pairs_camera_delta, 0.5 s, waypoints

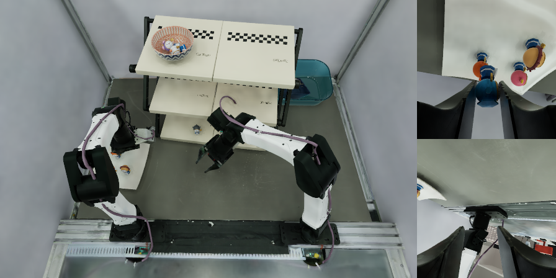R -16 92 905, -44 53 73, 69 71 -10, 42. L -346 38 979, -4 43 90, 21 88 -42, 29. Camera 958, -3 -49 -87

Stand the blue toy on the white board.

R: position x=+0 y=+0 z=-1 rotation rx=-0.2 ry=+0.3 rz=-0.1 grip=+1 | L: position x=+5 y=+10 z=+26 rotation rx=-0.9 ry=+5.1 rz=+4.5 grip=-29
